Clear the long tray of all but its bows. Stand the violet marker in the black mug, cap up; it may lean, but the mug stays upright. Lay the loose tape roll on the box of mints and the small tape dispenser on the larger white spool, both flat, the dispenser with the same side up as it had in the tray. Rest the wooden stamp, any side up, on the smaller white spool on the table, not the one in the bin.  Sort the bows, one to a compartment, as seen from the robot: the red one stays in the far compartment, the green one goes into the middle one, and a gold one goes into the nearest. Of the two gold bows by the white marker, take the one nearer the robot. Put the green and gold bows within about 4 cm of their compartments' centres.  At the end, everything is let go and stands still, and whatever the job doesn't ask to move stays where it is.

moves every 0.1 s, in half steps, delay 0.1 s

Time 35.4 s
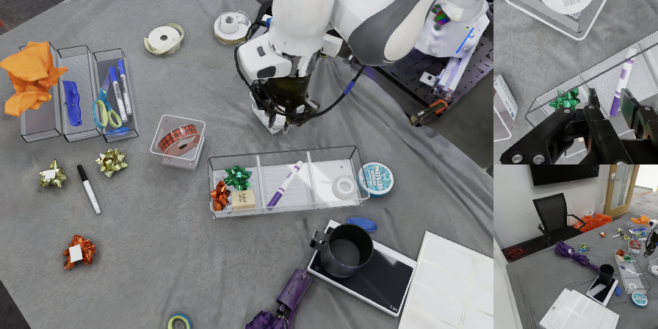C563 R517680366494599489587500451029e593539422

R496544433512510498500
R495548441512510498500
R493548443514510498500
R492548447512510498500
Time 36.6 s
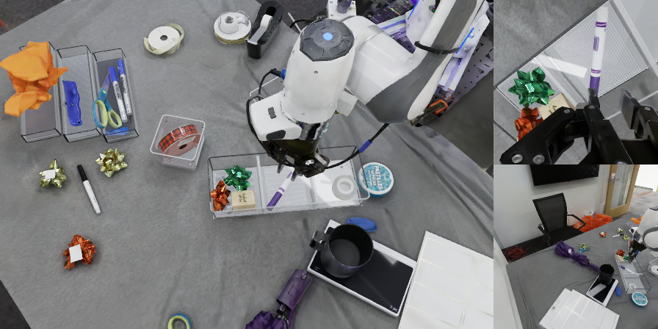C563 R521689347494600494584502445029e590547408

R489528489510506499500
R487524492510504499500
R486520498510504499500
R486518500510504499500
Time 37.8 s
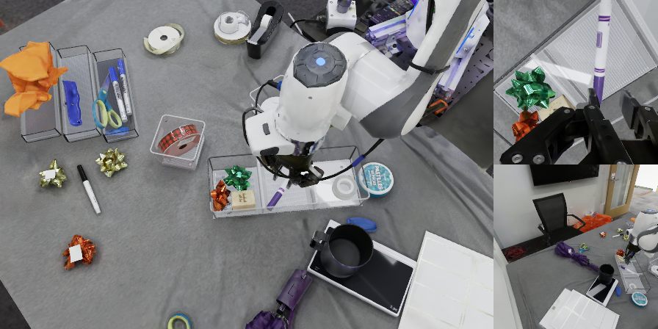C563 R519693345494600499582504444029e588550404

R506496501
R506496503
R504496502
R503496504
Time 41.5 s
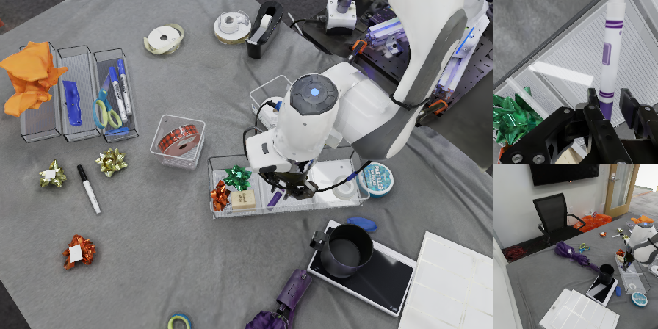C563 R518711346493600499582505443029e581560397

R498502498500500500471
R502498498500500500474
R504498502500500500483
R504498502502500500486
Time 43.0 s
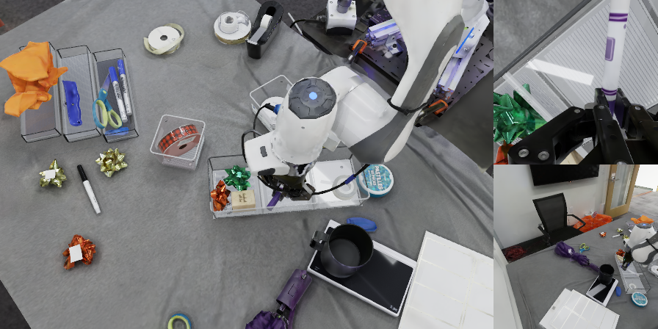C563 R518711345493600499582505444015e581561396

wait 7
R504488502496500501490
R505478505491500505490
R507464505485500510490
R505452505478500515490
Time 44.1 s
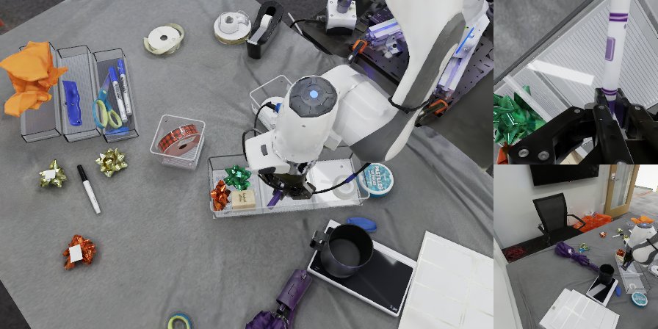C563 R518710346492600498582506443015e582559397

R506436503476498515490
R506422501476498513490
R502402496485498506490
R499386490494498503490
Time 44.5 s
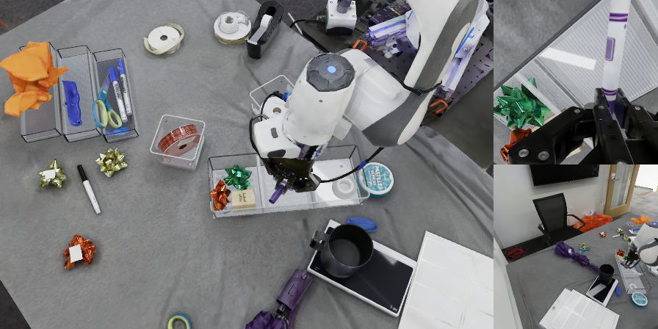C563 R519702346486598490581506442015e585554403

R507390479492488497490
R516402472489478493490
R527420463481466490490
R531434458473458487490
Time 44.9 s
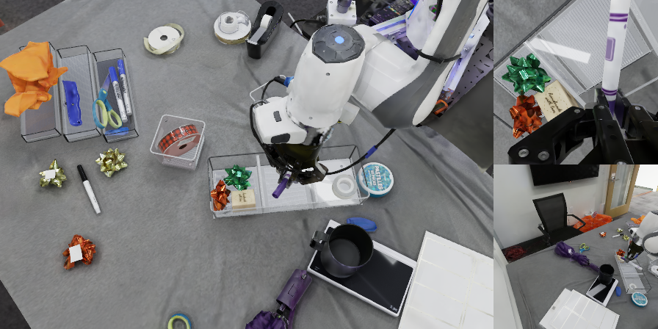C563 R521688342489598485585501447015e588547410

R534440452469454486490
R533442448467452488490
R533440444465452492490
R530438437463454493490
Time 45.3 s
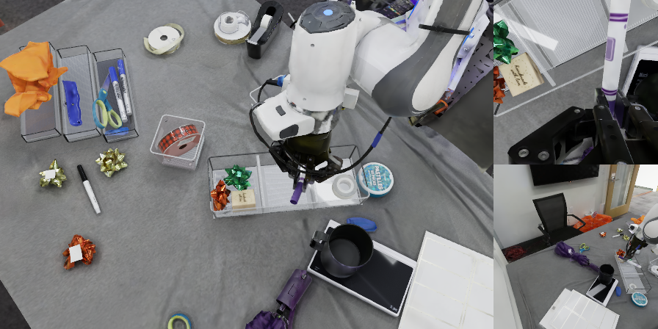C563 R528680335502596471594488468015e588544417

R528438433460454495490
R526436433458454497490
R524436432456456499490
R525436431454458500490
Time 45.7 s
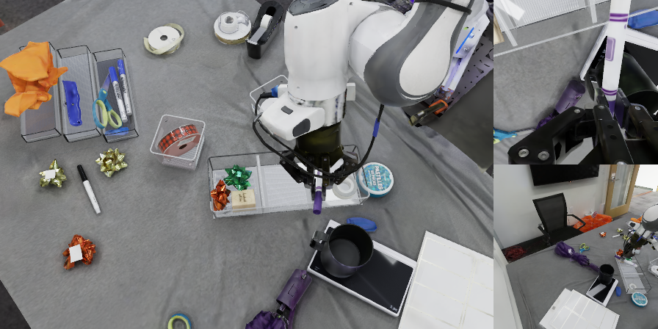C563 R535673327515589456598480492015e587542420

R525438429453460502490
R525440427451462504490
R525446427451464506490
R523452426449466506490
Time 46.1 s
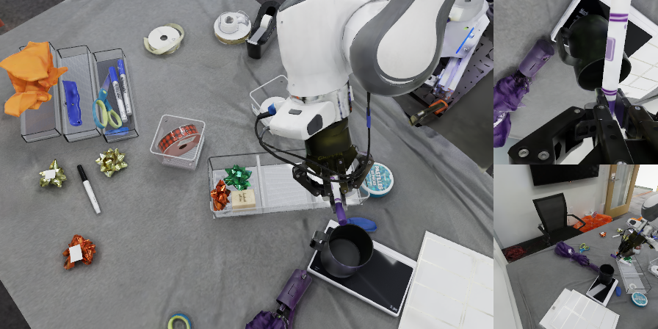C563 R542665318526578443597480516015e587542422

R521460426449468508490
R515470427449470508490
R503482440459480507490
R497490443463484507490
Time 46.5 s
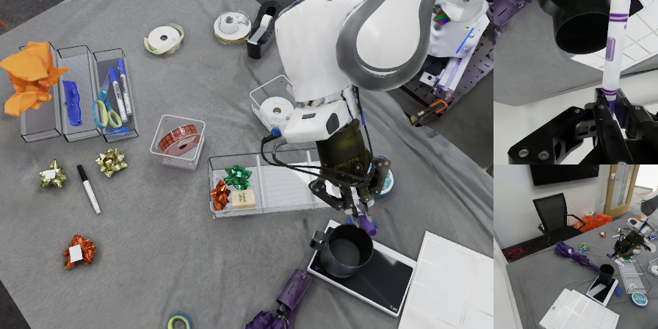C563 R548661311534567434593486533015e585542423

R494494449465488506490
R494492451467490506490
R490492454469492506490
R485492460473494505490
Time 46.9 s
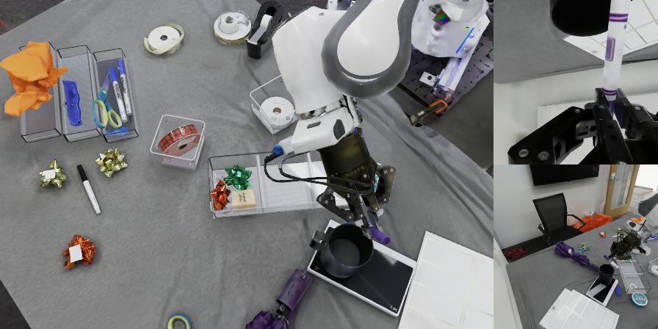C563 R552660306539559429590493543015e581545422

R485492462475496505490
R484494464475498505490
R484494464475498505490
R484494464477498505490
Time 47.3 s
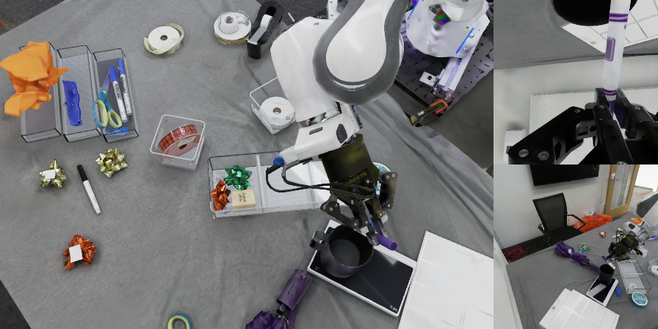C563 R553660304541555427588496547015e579546421

R482494470481500504490
R477494473484502502490
R474492479486504502490
R474492481488504502490
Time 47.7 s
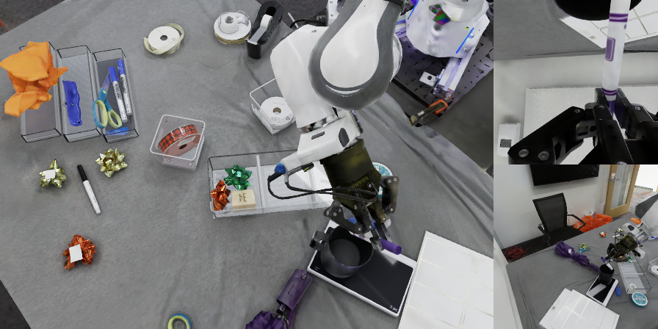C563 R554661302542552426587499549015e577548421

R474492481488504502490
R474492481490504503490
R478494485492504503490
R483498490494504501490
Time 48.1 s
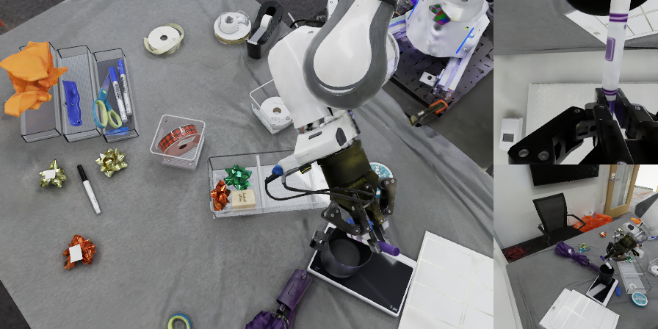C563 R552660300541549423588501548015e576548421

R491502493
R498504498
hold
hold
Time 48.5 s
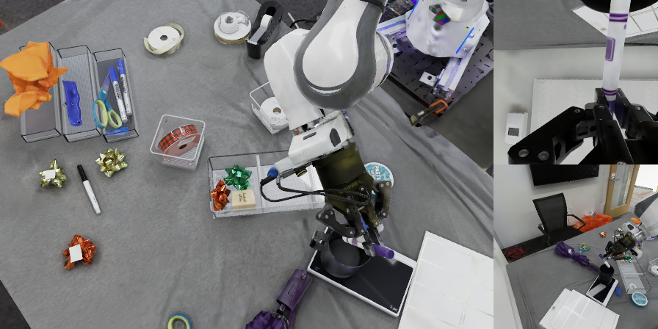C563 R551660299541547422588502547015e574549421

hold
hold
hold
hold
hold
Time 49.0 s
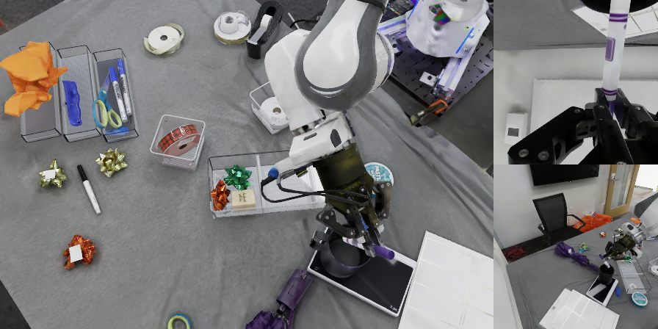C563 R551660299540547422588502547015e574549421

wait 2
R504518502
R504538502
R506562501
R508576499
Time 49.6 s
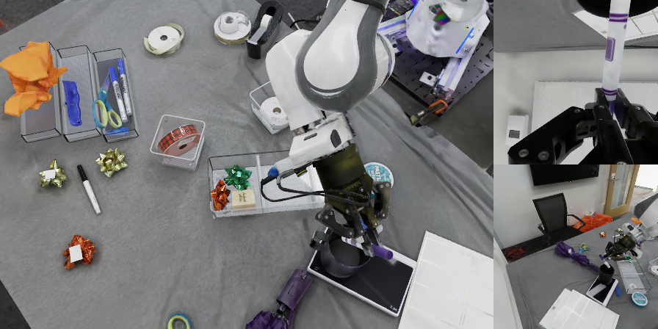C563 R551662300540548422589502546015e574550421

R506568499
R502562496
R497552496
R493546491
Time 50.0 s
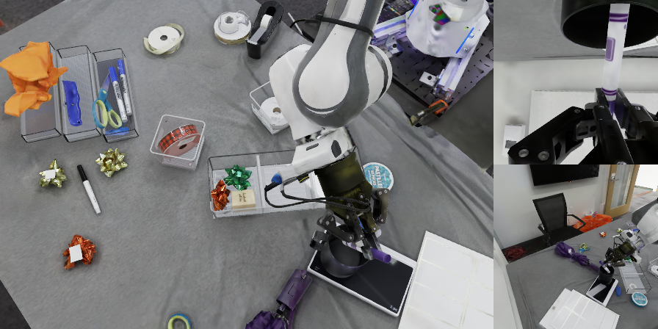C563 R553671301540549422588502547015e570554419

R491536491
R493532491
R493530491
R493528491
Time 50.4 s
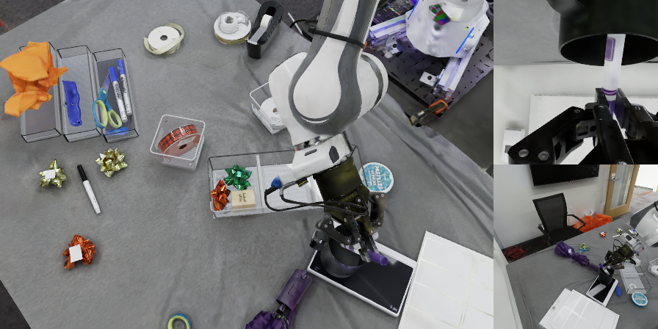C563 R553675301540548422588502547015e567556418

R493528493
R493530493
R493530493
R493524493
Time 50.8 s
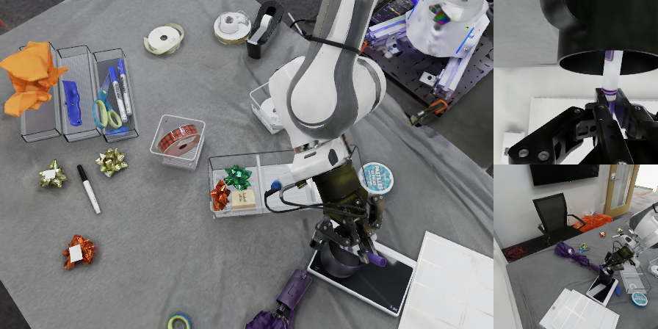C563 R553677301540548422588502547015e566558417

R493520493
R493514493
R493512493
R493510493
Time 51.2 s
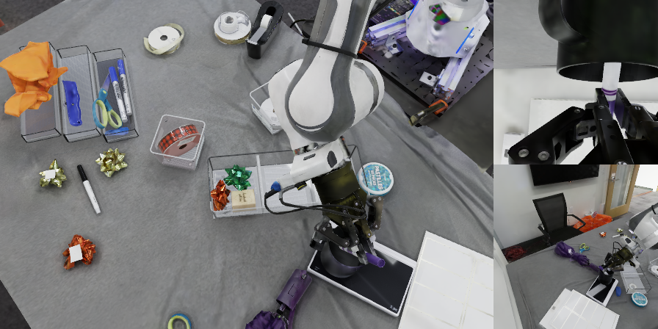C563 R553678301540548422588502547015e566559417

R493512493
R495510493500498502518
R497508494500498500518
R499504496500498500518
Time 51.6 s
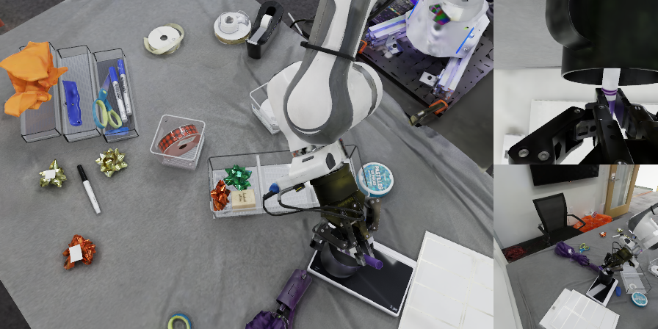C563 R552679300540549422588502547019e565559416

R500500500500498500509
hold
R501498504
R503498504
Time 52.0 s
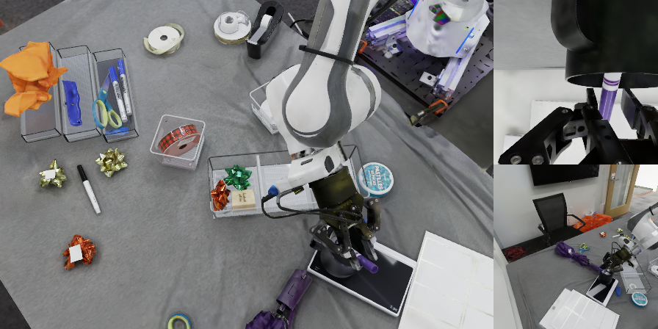C563 R552680300540548422588502547032e565560416

R503498504
R503498504
R503498504
R503498504
R504498502
R502498502
R502498502
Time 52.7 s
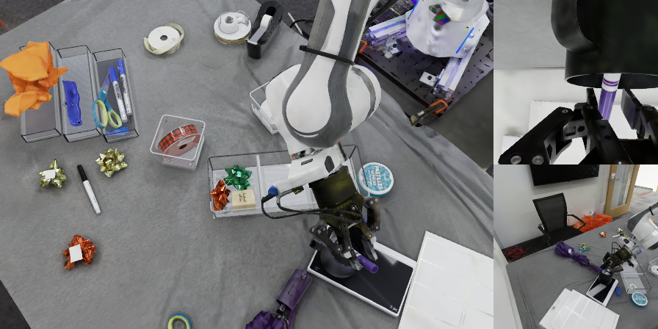C563 R552680300540549423588503548032e565560416

R502496502
R502496502
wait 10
R494488519
R483478536
R471470553502500500524
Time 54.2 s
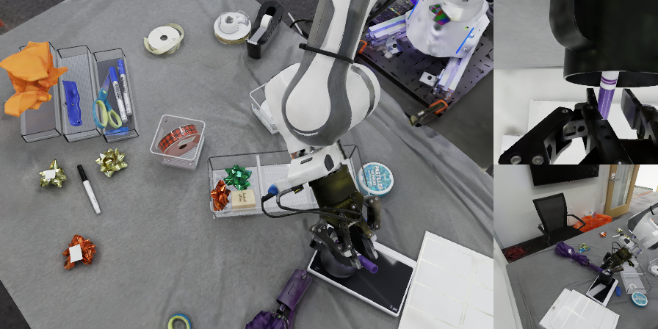C563 R552679301541548423588502548032e565559416

R460464566504502500524
R449468570516506500522
R443472572528510499513
R460480549524508499500
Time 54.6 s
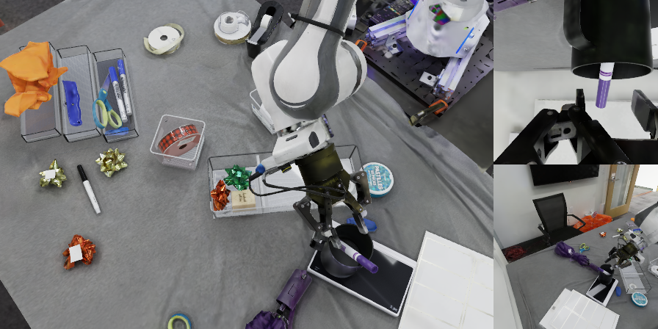C563 R543675312539553425589499546057e568554421

R458484545530510500500
R454494549536514500500
R461500536530512502500
R451506538534514504500
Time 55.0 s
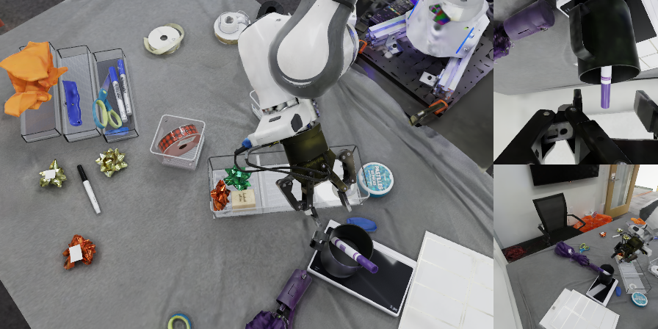C563 R537673320537563432591490541057e573550423

R442512543537518507500
R452514532532514506500
R443514533531518508500
R435518538533520508500
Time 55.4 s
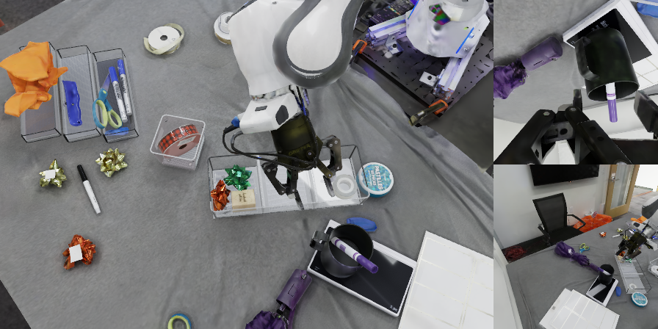C563 R530674327533574441593484533057e576548423

R442518529527516507500
R436520530529518510500
R430524532531520510500
R437524522527518509500
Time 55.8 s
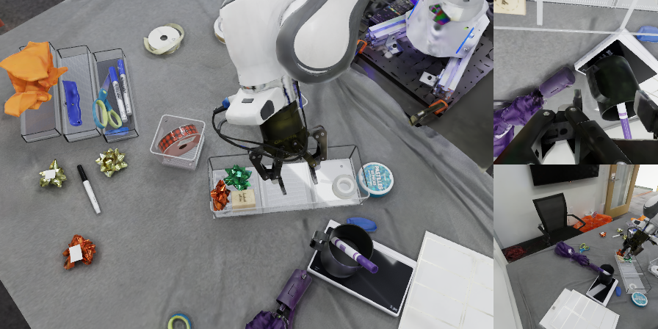C563 R523676336528583452596481522057e577547423

R433528524527518511500
R428534527529520512500
R433534522525518511500
R429542521525518511500
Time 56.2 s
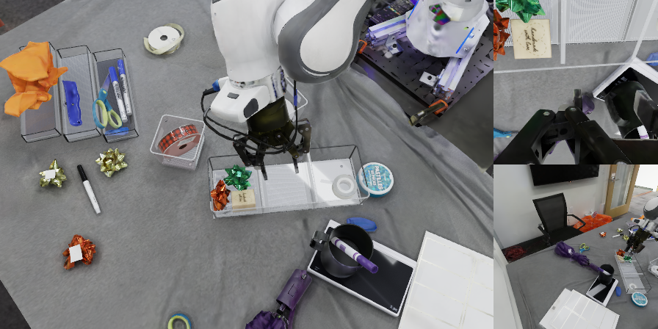C563 R516678343522590462597481512057e577547422

R425550523527520513500
R427554517525518513500
R428558513523516513500
R433556508521514513500
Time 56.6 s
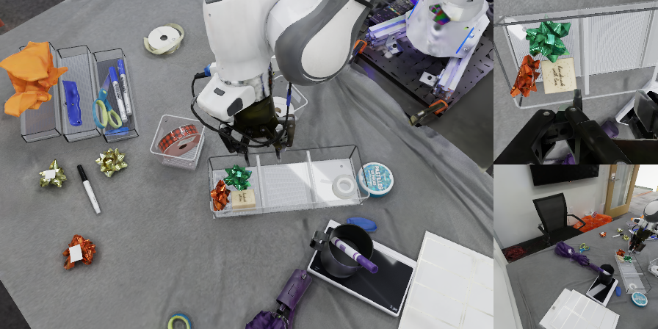C563 R508682351516595474599484500057e577548420

R437554506519514512500
R441550501515512512500
R451544492511508511500
R457540489507506511500
